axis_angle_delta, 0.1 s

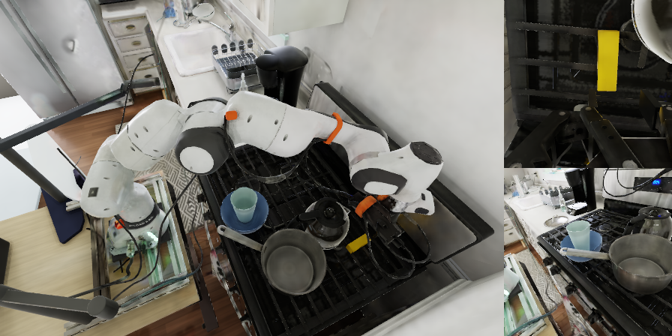R 663 -389 141, 1 -5 -100, -7 100 -5, 46. Camera 183 -535 867, 26 57 -78, 91 -41 0

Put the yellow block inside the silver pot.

position: -0.5 -0.5 -2.8; rotation: 0.96 -0.28 0.00 6.2; gripper: 4.7
